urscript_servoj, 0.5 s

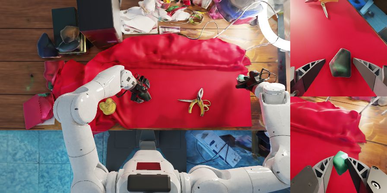R joints 8 -7 -36 -74 72 31 27, 436 -521 69, 43 12 -89, 26 -96 0, 30. L joints 164 81 -112 -84 -76 -17 -38, 353 20 28, -28 -46 -84, -91 40 8, 89. Camera 302 5 1123, 3 1 -100, 1 -100 -1
servoj([0.1352, -0.1281, -0.6293, -1.2955, 1.2514, 0.5438, 0.4677]) # right
rq_move(170) # right
servoj([2.8555, 1.4100, -1.9629, -1.4608, -1.3191, -0.2928, -0.6554]) # left
rq_move(1) # left

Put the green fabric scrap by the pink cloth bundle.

rq_move(255) # right
servoj([2.8457, 1.4406, -1.9274, -1.4607, -1.3528, -0.3209, -0.6447]) # left
